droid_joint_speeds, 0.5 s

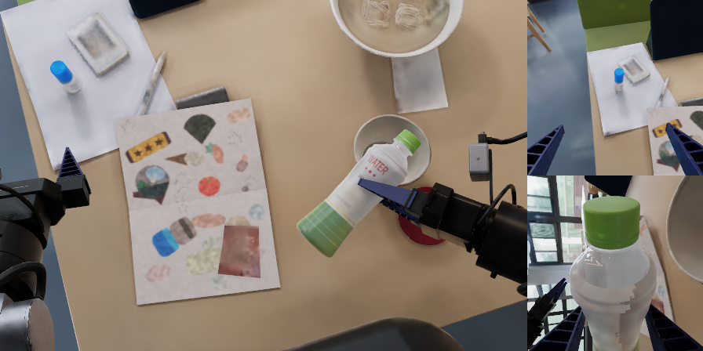R joints 3 -82 53 -116 -48 -33 -11, 288 -191 161, 71 65 -27, -12 -27 -96, 56. L joints -9 9 8 -137 16 84 92, 442 221 233, 80 -13 -58, -16 -99 0, 103. Camera 172 -5 1021, 20 -6 -98, -30 -95 0

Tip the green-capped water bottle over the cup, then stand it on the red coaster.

[0.52, -0.14, -0.41, -0.30, -0.29, 0.05, -0.99, 0.61, 0.00, 0.00, 0.00, 0.00, 0.00, 0.00, 0.00, 0.00]
